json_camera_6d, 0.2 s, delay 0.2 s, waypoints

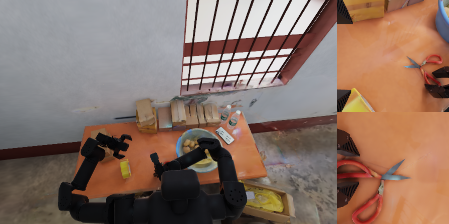R -58 443 1294, -9 37 93, 91 -35 22, 49. L -276 252 1235, 35 32 88, -37 91 -18, 108. Camera 1336, -1 -56 -83
{"right": {"position": [-0.058, 0.443, 1.294], "rotation": [-0.406, -0.862, 0.302, 0.910, -0.350, 0.224], "gripper": 0.049}, "left": {"position": [-0.276, 0.252, 1.235], "rotation": [0.860, 0.265, -0.436, -0.373, 0.910, -0.183], "gripper": 0.108}}

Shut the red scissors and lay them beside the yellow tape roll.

{"right": {"position": [-0.058, 0.441, 1.292], "rotation": [-0.419, -0.857, 0.300, 0.904, -0.362, 0.227], "gripper": 0.056}, "left": {"position": [-0.277, 0.251, 1.234], "rotation": [0.864, 0.253, -0.435, -0.361, 0.914, -0.186], "gripper": 0.108}}
